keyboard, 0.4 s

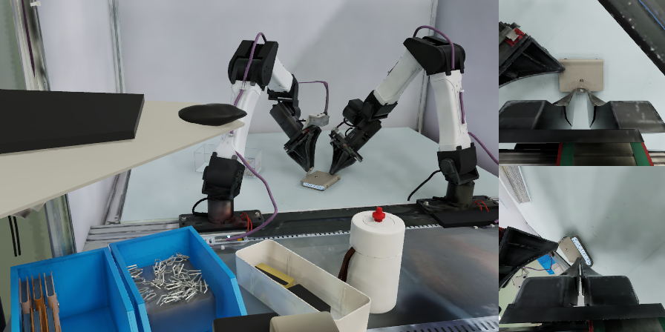R 250 507 1342, -70 70 -13, 69 71 13, 0. L 178 484 1326, 60 68 -43, -57 -2 -82, 20. Camera 534, 0 35 94, 100 0 0

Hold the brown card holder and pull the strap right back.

L> a6 f5 w3 x4
